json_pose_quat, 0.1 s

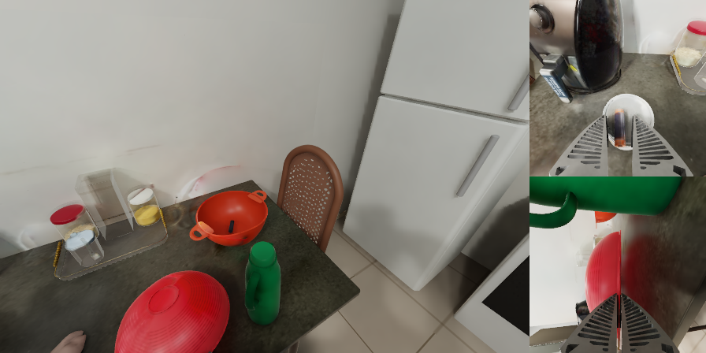R 234 148 68, 61 77 -19, -12 -15 -98, 3. L 207 791 123, 55 41 -72, 59 -80 -1, 41. Base. Camera 48 24 679, 85 0 -53, 0 -100 0
{"right": {"position": [0.234, 0.148, 0.068], "rotation": [0.601, -0.729, 0.253, -0.207], "gripper": 0.003}, "left": {"position": [0.207, 0.791, 0.123], "rotation": [0.119, -0.882, -0.289, -0.354], "gripper": 0.041}, "base": [0.000, 0.000, 0.000]}

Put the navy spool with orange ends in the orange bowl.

{"right": {"position": [0.234, 0.147, 0.069], "gripper": 0.000}, "left": {"position": [0.209, 0.792, 0.123], "rotation": [0.119, -0.881, -0.289, -0.356], "gripper": 0.036}}
